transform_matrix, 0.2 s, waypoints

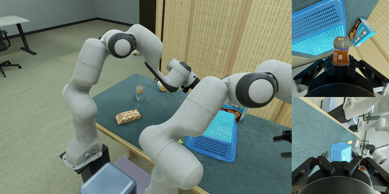R 406 -567 225, -17 75 -64, -14 62 77, 85. L 607 -189 219, 24 -81 -54, 94 5 34, 54. Camera -369 -435 856, 65 50 -57, 61 -79 1
right matrix: -0.977 -0.137 -0.166 0.406 -0.215 0.621 0.754 -0.567 0.000 0.772 -0.636 0.225; gripper: 0.085
left matrix: 0.249 0.939 0.235 0.607 0.589 0.046 -0.807 -0.189 -0.768 0.340 -0.542 0.219; gripper: 0.054

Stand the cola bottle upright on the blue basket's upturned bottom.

right matrix: -0.977 -0.137 -0.166 0.406 -0.215 0.620 0.755 -0.567 0.000 0.773 -0.635 0.225
left matrix: 0.052 0.976 0.214 0.627 0.494 0.161 -0.855 -0.250 -0.868 0.150 -0.473 0.223; gripper: 0.015
